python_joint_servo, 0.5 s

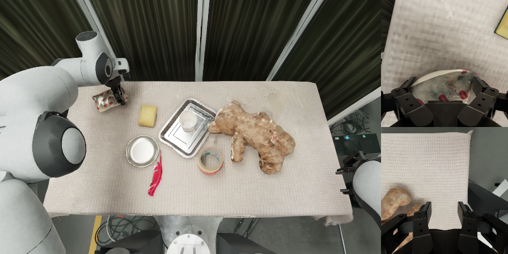R joints -16 -33 -17 -156 -11 124 19, 298 -439 243, 0 1 -100, -100 -4 0, 42. L joints 14 50 -8 -82 5 126 30, 689 343 15, -10 -5 -99, -93 -36 12, 85. Camera 204 -8 838, 38 2 -92, 4 -100 -1
right.servo_j([-0.275, -0.582, -0.296, -2.728, -0.189, 2.156, 0.331])
right.gripper.move(0.042)
left.servo_j([0.249, 0.876, -0.138, -1.435, 0.086, 2.194, 0.518])
left.gripper.move(0.085)

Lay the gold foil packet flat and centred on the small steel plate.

left.servo_j([0.246, 0.861, -0.135, -1.464, 0.094, 2.218, 0.509])
